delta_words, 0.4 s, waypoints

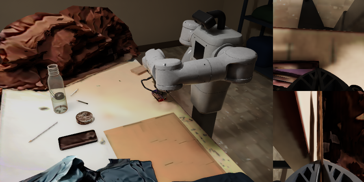R 84 775 1559, -94 2 34, -2 -100 0, 2. L 157 767 1174, 28 95 14, 44 0 -90, 2. Camera 789, 0 52 85, 100 0 0

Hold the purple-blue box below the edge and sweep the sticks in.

R right 1 down 11 away 1 cw 1 tipleft 1 close 2 L down 1 away 1 tipaway 0 close 2
